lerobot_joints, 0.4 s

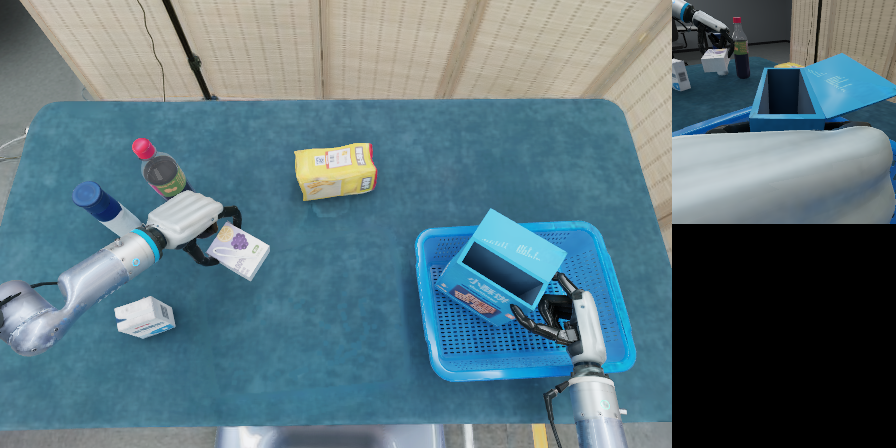R joints 12 -76 10 -102 -62 74 33, 379 -314 161, 56 82 -8, 83 -57 0, 52, tips -14 90 122, -28 133 141, -30 78 90, -45 81 82, -56 79 62. L joints -56 -65 -5 -81 84 30 -28, 461 188 133, -23 -51 -83, 89 -45 3, 60, tips 12 85 126, 28 135 141, 27 77 85, 41 83 72, 57 79 64. Camera 229 -7 838, 36 0 -93, 2 -100 1
{"right_j1.pos": 12.3, "right_j2.pos": -76.3, "right_j3.pos": 10.3, "right_j4.pos": -102.3, "right_j5.pos": -61.8, "right_j6.pos": 73.6, "right_j7.pos": 33.3, "right_grip.pos": 49, "right_thumb_x.pos": -14.1, "right_thumb_y.pos": 89.6, "right_thumb_z.pos": 122.1, "right_index_x.pos": -27.6, "right_index_y.pos": 132.6, "right_index_z.pos": 141.3, "right_middle_x.pos": -30.0, "right_middle_y.pos": 77.5, "right_middle_z.pos": 90.5, "right_ring_x.pos": -45.4, "right_ring_y.pos": 80.8, "right_ring_z.pos": 82.1, "right_little_x.pos": -56.1, "right_little_y.pos": 78.8, "right_little_z.pos": 61.7, "left_j1.pos": -55.8, "left_j2.pos": -64.5, "left_j3.pos": -4.7, "left_j4.pos": -81.2, "left_j5.pos": 84.3, "left_j6.pos": 30.1, "left_j7.pos": -27.8, "left_grip.pos": 58, "left_thumb_x.pos": 11.6, "left_thumb_y.pos": 85.0, "left_thumb_z.pos": 126.4, "left_index_x.pos": 28.4, "left_index_y.pos": 135.5, "left_index_z.pos": 141.3, "left_middle_x.pos": 27.4, "left_middle_y.pos": 77.5, "left_middle_z.pos": 85.1, "left_ring_x.pos": 41.5, "left_ring_y.pos": 82.7, "left_ring_z.pos": 72.1, "left_little_x.pos": 57.5, "left_little_y.pos": 79.0, "left_little_z.pos": 63.8}

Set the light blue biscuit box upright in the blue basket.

{"right_j1.pos": 12.5, "right_j2.pos": -60.8, "right_j3.pos": 11.5, "right_j4.pos": -115.1, "right_j5.pos": -61.0, "right_j6.pos": 70.2, "right_j7.pos": 35.6, "right_grip.pos": 3, "right_thumb_x.pos": -14.2, "right_thumb_y.pos": 89.4, "right_thumb_z.pos": 122.4, "right_index_x.pos": -27.6, "right_index_y.pos": 132.6, "right_index_z.pos": 141.3, "right_middle_x.pos": -30.0, "right_middle_y.pos": 77.5, "right_middle_z.pos": 90.5, "right_ring_x.pos": -45.4, "right_ring_y.pos": 80.8, "right_ring_z.pos": 82.1, "right_little_x.pos": -56.1, "right_little_y.pos": 78.8, "right_little_z.pos": 61.7, "left_j1.pos": -55.8, "left_j2.pos": -64.5, "left_j3.pos": -4.7, "left_j4.pos": -81.2, "left_j5.pos": 84.3, "left_j6.pos": 30.1, "left_j7.pos": -27.8, "left_grip.pos": 14, "left_thumb_x.pos": 11.6, "left_thumb_y.pos": 84.9, "left_thumb_z.pos": 126.6, "left_index_x.pos": 28.4, "left_index_y.pos": 135.4, "left_index_z.pos": 141.3, "left_middle_x.pos": 27.4, "left_middle_y.pos": 77.5, "left_middle_z.pos": 85.1, "left_ring_x.pos": 41.5, "left_ring_y.pos": 82.7, "left_ring_z.pos": 72.1, "left_little_x.pos": 57.5, "left_little_y.pos": 79.0, "left_little_z.pos": 63.8}
